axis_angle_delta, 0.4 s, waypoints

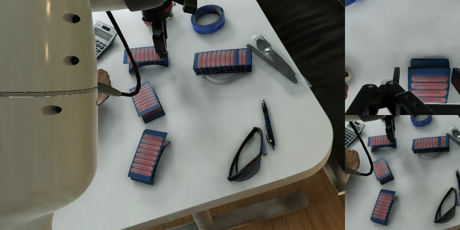R 670 118 42, -2 14 -99, -98 -19 -1, 70. Camera -17 -219 717, 54 31 -78, 18 -95 -25

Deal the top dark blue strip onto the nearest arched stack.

position: -3.4 -6.6 2.5; rotation: -0.76 -0.03 -0.65 7.3; gripper: 7.0
